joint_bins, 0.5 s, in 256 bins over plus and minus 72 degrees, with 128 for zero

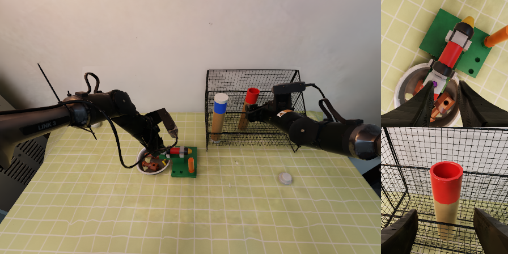R joints 14 90 -46 26 -19 -23, 443 -193 197, 89 14 -43, 15 -99 0, 63. L joints -18 99 -67 -25 49 62, 341 133 119, 16 -32 -93, -90 -44 -1, 25. Camera 20 22 548, 69 2 -73, 1 -100 -2

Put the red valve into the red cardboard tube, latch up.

128 132 125 126 127 130 159 128 128 128 128 128 128 65
